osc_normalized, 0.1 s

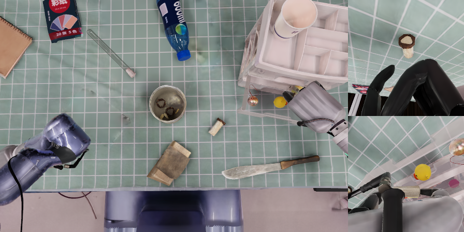R 471 -347 110, 25 -9 -96, 63 77 10, 49, tips 0 91 125, -12 131 147, -13 78 80, -33 85 79, -50 86 72. L 320 416 59, 48 21 -85, -44 90 -3, 42, tips 15 91 123, 35 128 144, 29 86 80, 43 86 70, 61 88 61. Camera 347 -27 801, 11 2 -99, 3 -100 -2

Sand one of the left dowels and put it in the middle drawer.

[0.000, 0.000, 0.000, 0.000, 0.000, 0.000, 1.00, 0.000, 0.000, 0.000, 0.000, 0.000, 0.000, 0.000, 0.000, 0.000, 0.000, 0.000, 0.000, 0.000, 0.000, 0.000, 0.002, -0.005, 0.001, -0.001, 0.000, -0.007, 0.04, 0.000, 0.000, 0.000, 0.000, 0.000, 0.000, 0.000, 0.000, 0.000, 0.000, 0.000, 0.000, 0.000, 0.000, 0.000]
